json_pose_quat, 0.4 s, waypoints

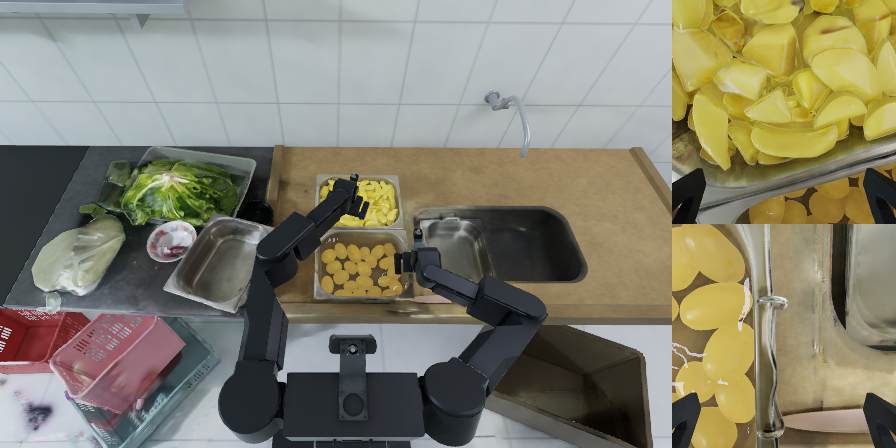R 445 -234 285, 31 -1 -95, -1 -100 1, 100. L 637 -13 328, 18 -6 -98, -33 -94 0, 100. Camera -106 44 1352, 56 -2 -83, -1 -100 1
{"right": {"position": [0.445, -0.234, 0.285], "rotation": [0.005, 0.988, -0.004, 0.154], "gripper": 0.100}, "left": {"position": [0.637, -0.013, 0.328], "rotation": [0.016, 0.981, -0.168, 0.092], "gripper": 0.100}}

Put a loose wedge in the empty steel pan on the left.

{"right": {"position": [0.445, -0.233, 0.285], "rotation": [0.005, 0.988, -0.003, 0.155], "gripper": 0.099}, "left": {"position": [0.643, -0.025, 0.280], "rotation": [0.013, 0.982, -0.166, 0.088], "gripper": 0.099}}
